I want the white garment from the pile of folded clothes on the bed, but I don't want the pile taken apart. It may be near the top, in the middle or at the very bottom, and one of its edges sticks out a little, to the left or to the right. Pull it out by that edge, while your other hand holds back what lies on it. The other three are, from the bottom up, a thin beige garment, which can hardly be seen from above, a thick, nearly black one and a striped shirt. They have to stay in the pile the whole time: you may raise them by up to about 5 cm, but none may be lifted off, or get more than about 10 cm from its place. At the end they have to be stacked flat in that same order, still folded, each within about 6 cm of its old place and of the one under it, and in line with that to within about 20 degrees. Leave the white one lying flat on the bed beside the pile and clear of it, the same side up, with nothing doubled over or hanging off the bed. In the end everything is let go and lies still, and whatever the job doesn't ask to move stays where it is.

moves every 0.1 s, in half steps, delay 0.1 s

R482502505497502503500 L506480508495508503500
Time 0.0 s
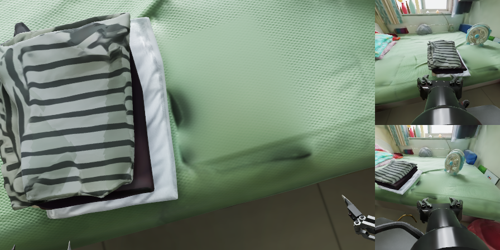C572 R570755309464558573589499545088e614667179 L436757285493560580600502507088e438679140

R466502511495502505500 L510460517492516508500
R446500516496502507491 L514436539492522512500
R441500519495504509491 L520434549490524512500
R450500515495504509493 L518442547495520511500
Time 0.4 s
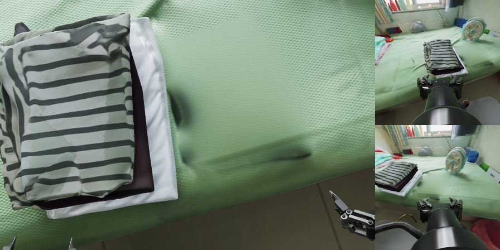C572 R562757312464560571590505542081e612671181 L438749289499567574599508494088e428681145

R452498518496502507492 L521448553495522511500e427532563
R445502518493504509494 L526458557489524511500e287480632
R450500517493504509495 L521456560495522511500
R450500517494502507492 L521470551489526516500e269412698
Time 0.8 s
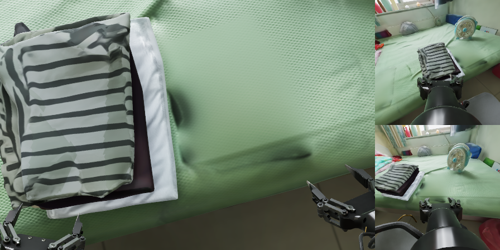C572 R552757315462561569591512540074e609678183 L442741299505571570597513481088e404680165

R447502519494502507493 L525472561487528515500e324404717
R450500515495502509495 L517472559492524514500
R452500516495504509493 L516480562492524514500
R447504519493504509494 L521484568489526516500
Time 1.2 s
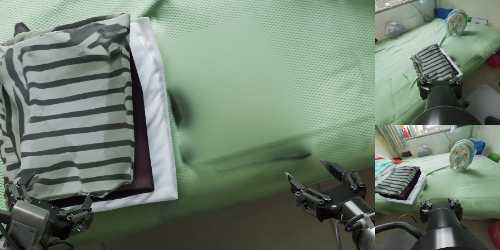C572 R541758319460562567591518537065e604686187 L449737310511578562591517462088e376664202

R450502517496504507495 L512484563492522514500e463412656
R453504518496504507492 L511486572489524516500e477398666
R448510517492504508493e490528535 L513488582488526520500e496384673
R456506517494502507495e500522537 L512488576489524518500e508396652
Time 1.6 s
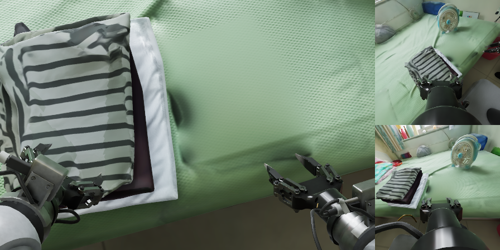C572 R533759322459563566591524533058e599692191 L453737318514582555584519449088e372651226

R454506516495500505493 L511492580489524518500e524392646
R450512517492504506494 L511494580491524518500
R452506518493504509495 L510498563492520514500
R456510517494504507493e494520536 L512502561492520512500e549426592
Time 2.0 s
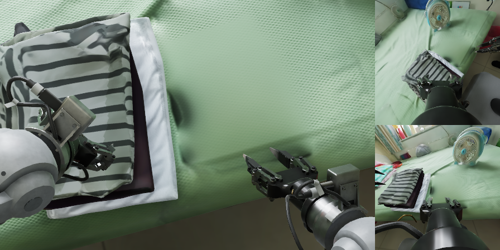C572 R523760325457564564590530531051e596698197 L458736332514588546572522434088e378634251

R453512520494504507494e496520545 L517510565490522514500
R454510516496500507500 L514504562492518512500
R456512517494502507500 L514508562490518512500e570446577
R451516520492504508500 L520516564487522515500e587446584
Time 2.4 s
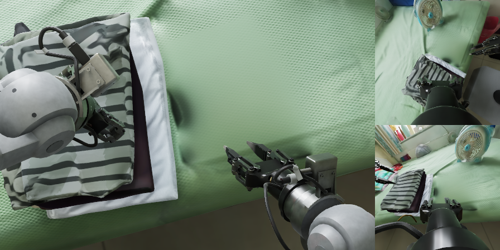C572 R515762329456564563590535527046e593702204 L463739341514592535560520423088e389624268

R453510518494504507500e494516544 L515508564494518515500
R457514519494504507500e505512551 L514514562492518512500
R455518521494502507500 L521524558488522513500e602470568
R457516519494502507500 L521518558492518512500e602466559
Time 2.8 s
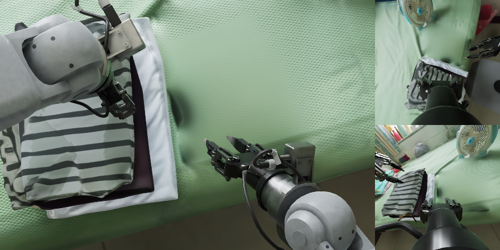C572 R504764334454564561588542523046e590706213 L470743353511596525543518412088e408617282

R466518518495502505500e493510542 L514516554494516513500
R470520519495502505500e503506549 L513522543493514511500
R472518517495502503500 L518522538493514509500
R477516514495502503500 L513522528494512507500e565506526
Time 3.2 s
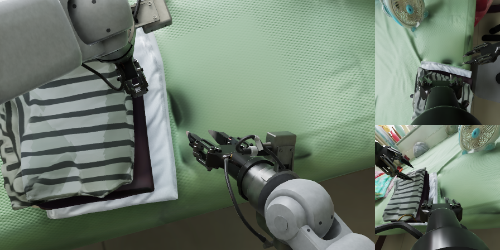C572 R499767337453565560587545520046e588708219 L474746360507598519533516407088e422615290

R483510508e509500529 L506514522496506505500e549500518
R490512508498500501500e520494533 L502510517498504506500
R494512507498500501500 L504510516499506504500
R492510506 L508512510497506503500
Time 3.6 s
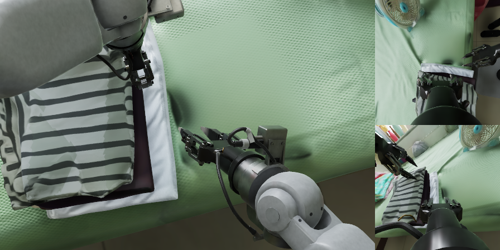C572 R496769339452565559586547518046e588709224 L476749363505598516528514405088e431617293

R492508506 L506512508497504503500
R490508506499500502500e510496524 L508510510497504503500
R492508506e513496527 L506512508497506503500
R498510506498500499500 L506510510498506501500
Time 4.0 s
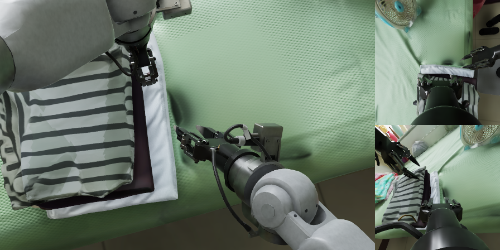C572 R494770340452565559586548518046e588709227 L477750365504599514525513404088e435619294

R497506503 L503508505
R498506499 L499504504
Re506498508
Re506498508 Le494508500
